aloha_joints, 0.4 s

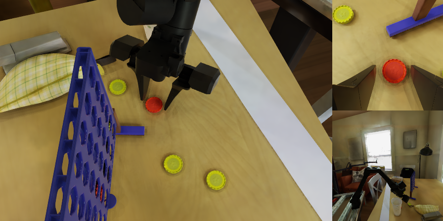R joints -6 120 67 -6 -16 -24, 471 -2 20, 52 22 -82, 39 -92 0, 43. Camera 645 225 532, -30 -34 -89, -75 67 0
[-0.104, 2.097, 1.174, -0.107, -0.276, -0.425, 0.50]

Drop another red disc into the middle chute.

[-0.103, 2.122, 1.180, -0.088, -0.274, -0.420, 0.51]
